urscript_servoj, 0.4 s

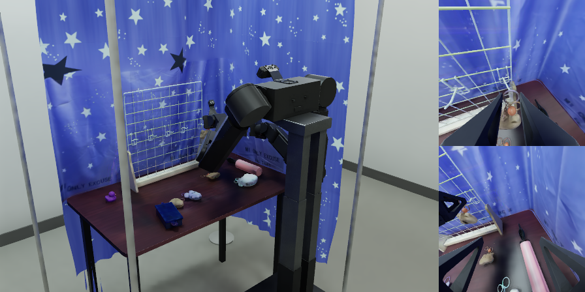R joints 0 -2 -7 -114 -14 -5 44, 445 -235 228, 94 -1 -35, -12 -95 -30, 99. L joints 40 5 -49 74 17 31 -38, 596 -96 272, 89 -29 -35, -31 -95 -2, 30. Camera -984 1163 881, 72 -61 -34, -65 -76 0
servoj([0.0040, -0.0412, -0.1281, -1.9868, -0.2411, -0.0954, 0.7699]) # right
rq_move(2) # right
servoj([0.7048, 0.0910, -0.8605, 1.2925, 0.3027, 0.5470, -0.6668]) # left
rq_move(179) # left

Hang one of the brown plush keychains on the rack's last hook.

servoj([0.0101, -0.0405, -0.1293, -1.9854, -0.2436, -0.0930, 0.7633]) # right
servoj([0.7556, 0.1006, -0.8659, 1.1865, 0.3856, 0.5382, -0.6031]) # left
rq_move(186) # left
